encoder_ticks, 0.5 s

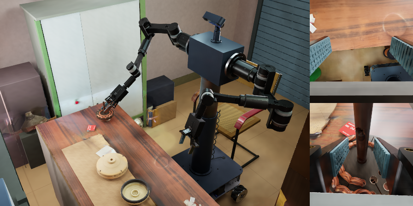R joints -29 23 -101 11 33 79, 627 -399 93, 82 2 -57, 3 -100 0, 37. L joints -3 27 -105 99 -78 142, 475 321 189, 32 -3 -95, -10 -99 0, 82. Camera 1297 1239 1332, -46 -68 -56, -83 56 0
1721,2305,902,2177,2419,2952,37,2009,2356,849,3172,1165,3668,82

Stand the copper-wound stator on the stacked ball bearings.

1784,2234,828,2392,2469,2777,68,2009,2356,849,3172,1165,3668,84
